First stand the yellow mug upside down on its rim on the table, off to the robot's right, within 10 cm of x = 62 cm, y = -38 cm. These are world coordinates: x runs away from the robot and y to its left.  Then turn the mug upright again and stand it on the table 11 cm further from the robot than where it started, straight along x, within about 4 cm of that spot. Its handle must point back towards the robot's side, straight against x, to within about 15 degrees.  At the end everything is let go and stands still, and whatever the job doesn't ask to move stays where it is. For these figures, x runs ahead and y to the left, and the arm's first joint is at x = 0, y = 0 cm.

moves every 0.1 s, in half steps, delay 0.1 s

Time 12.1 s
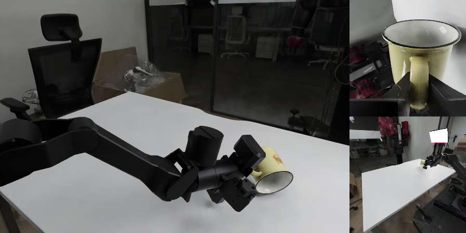C526 R552596368585523547459585534009

R500502500601522559491
R500500500601522559491
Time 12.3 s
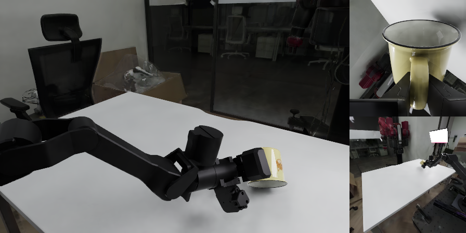C526 R552596369585524546449557565009

R501502498601522559491
R497512497560514535491
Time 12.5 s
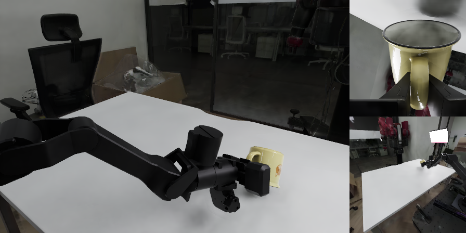C526 R552595369585525546449520583009

R493524496519504513491
R494530494498500499506
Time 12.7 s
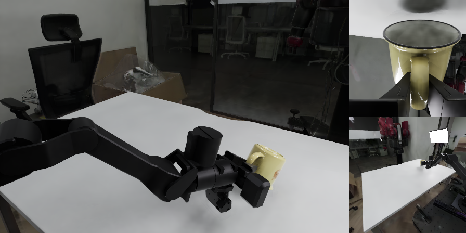C526 R552596368585525546452499588009

R494532492
R486528491498500506509
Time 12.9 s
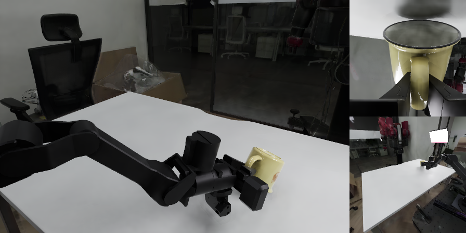C526 R552597368585524546452501588009

R479530487494500511500
R476532484491500514500
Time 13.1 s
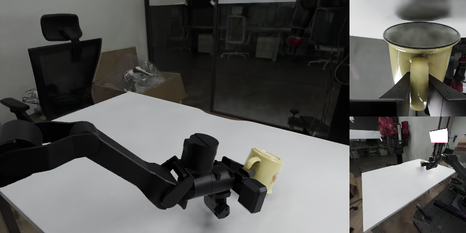C526 R550599367585526546452501588010

R477526486492500512500
R477526486491500514500
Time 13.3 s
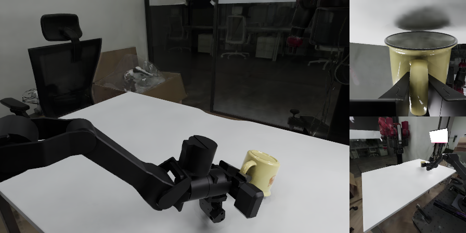C526 R548601366584530546452501588011

R477530488490500518500
R478532489490500518500
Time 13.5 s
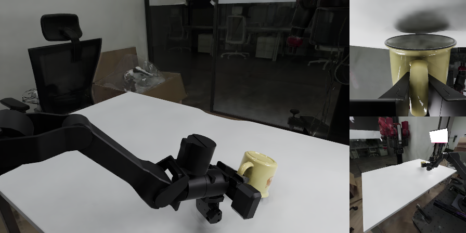C526 R546602365582534545452501588011

R480532489491500516509
R479538487490500518500
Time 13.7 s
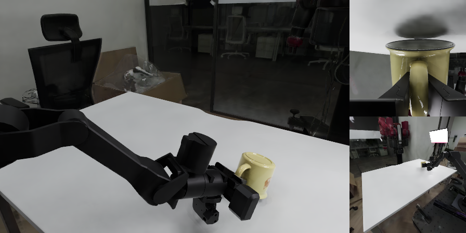C526 R545602364581539544452501588011

R479536487490500518500
R480536489490500518500
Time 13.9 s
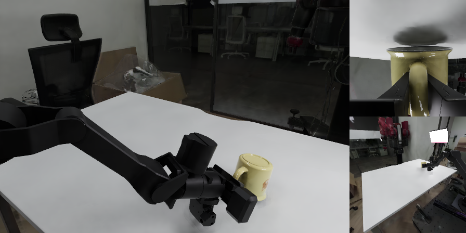C526 R543605363579545543452501587012

R484530491491500516500
R486526491491502514500
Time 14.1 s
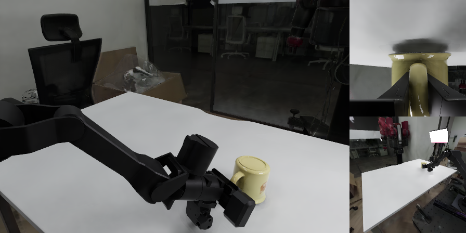C526 R541608362576550542451501587012

R487520494494500511500
R489520494494500511500
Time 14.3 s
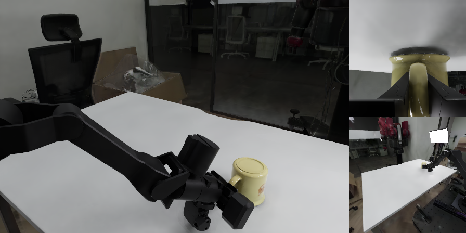C526 R540609361574554540452501588012

R490524492494500513500
R490526492494500513500
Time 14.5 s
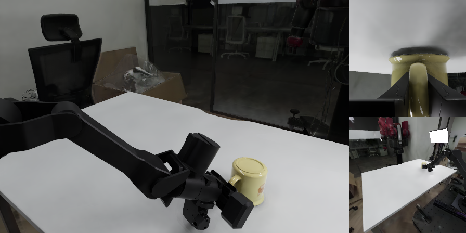C526 R540609361573556539452501588012

R489528494492500510500
R491518495495500509500
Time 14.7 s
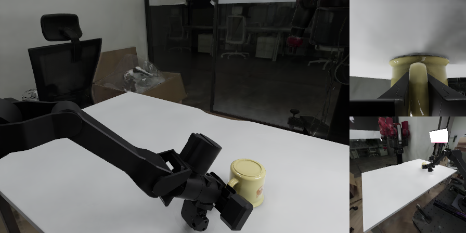C526 R539611360571559539451502587012

R493518496496500507514
R494516498
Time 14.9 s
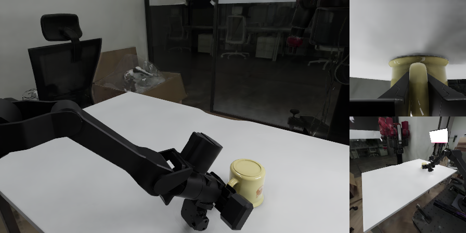C526 R539611360570560538451502587015

R494516498499500504496
R494512498499500502488
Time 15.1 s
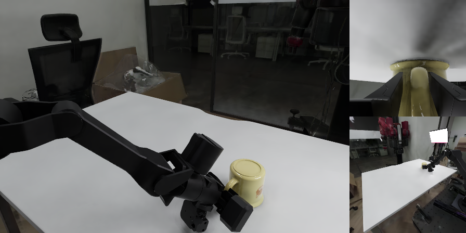C526 R538612360569562538451502587022

R496510499
R496510499
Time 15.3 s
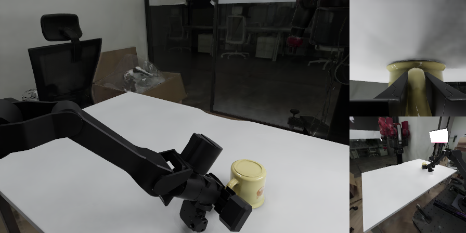C526 R538612360569561538451502587016

R499506497
R495486496508500488526
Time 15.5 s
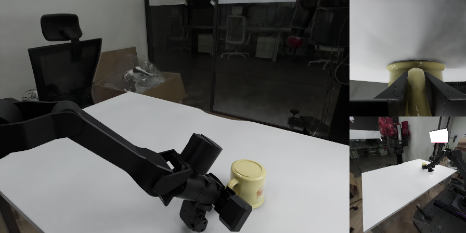C526 R538612360569561538451502587016

R491466497515500473526
R495472496511500480513
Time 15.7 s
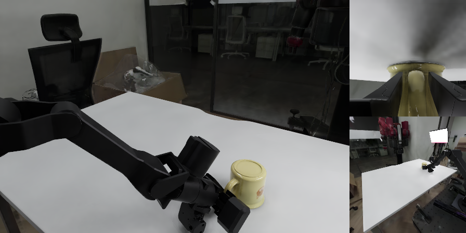C526 R537612359572558539451502587037

R502480501505500491500
R501490503
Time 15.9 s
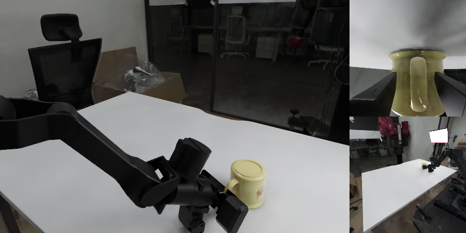C526 R537609359576551541452502588042

R501494503
R501494503
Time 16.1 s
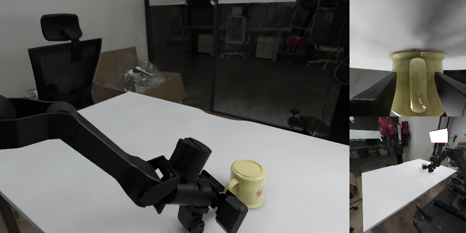C526 R537609359576551541452502588042

R501494503
R500496500
hold
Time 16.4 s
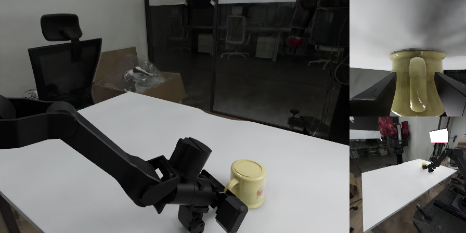C526 R537609359576551541452502588042

hold
hold
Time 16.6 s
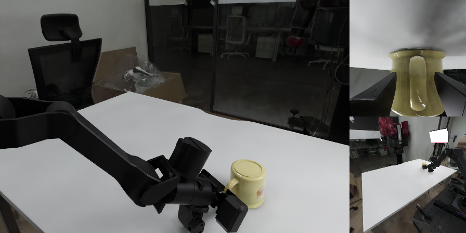C526 R537608359576551541452502588042

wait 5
R505500504500496500490
R509496511500490500490
R513492513500488500490
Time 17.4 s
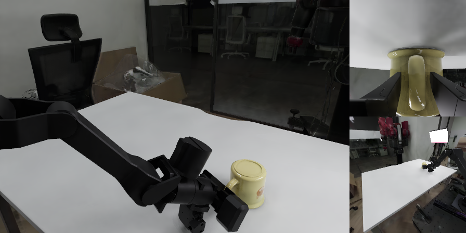C526 R537608360575551542450501587032

R511494512500488500490
R508496507500494500494
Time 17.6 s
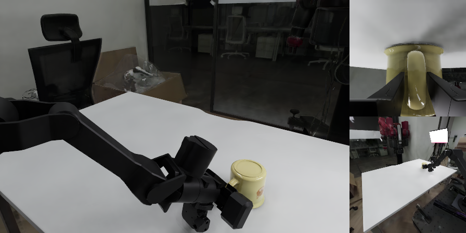C526 R539607361573551546447501585022

R504500506
R505498504500500500480
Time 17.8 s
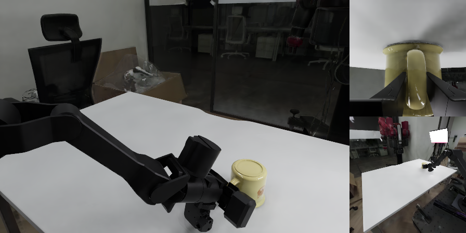C526 R539607362572551547445501584018

R505498504500500500484
R503500503500500500490
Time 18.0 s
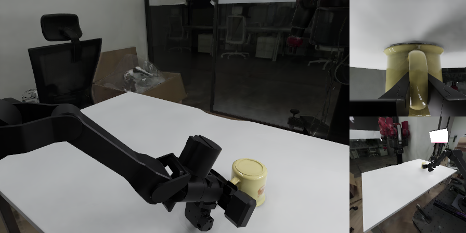C526 R540607362572551547445501584010

R501500503500500500490
R501494498500500500490
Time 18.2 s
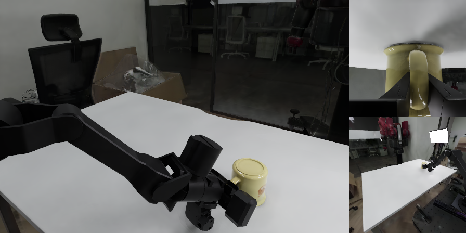C526 R540607362572551547445501584010

R500490500
R499478502504496493490
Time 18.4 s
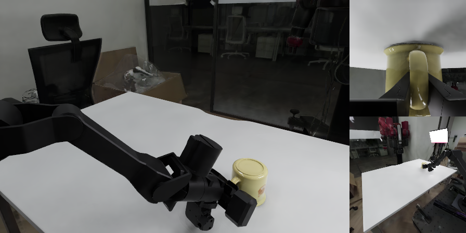C526 R540607362572551547445501584010

R499466504508492488490
R496454507512488483490
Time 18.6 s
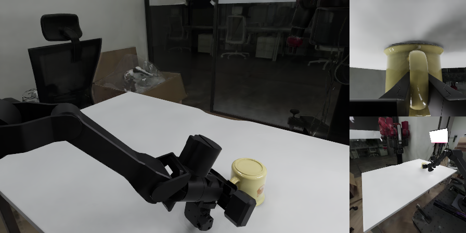C526 R539607362572550548444500583010

R494442511515486480490
R487436521518486478490
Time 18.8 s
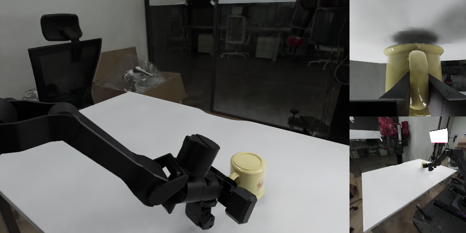C526 R539602363572544553441499581010

R480432527518484477490
R485456520477476454490
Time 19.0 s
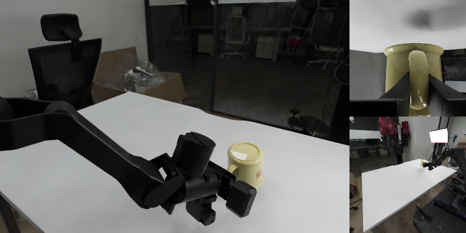C526 R538597365572535559437499577010

R496478507437472430490
R502490501415472419490
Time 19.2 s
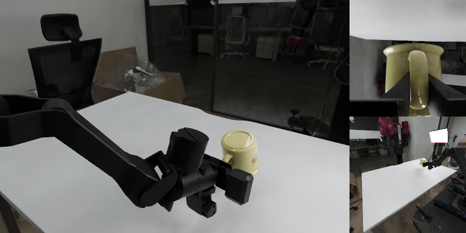C526 R536593367571529564431518570010

R503494499416474422490
R502492501417472420490
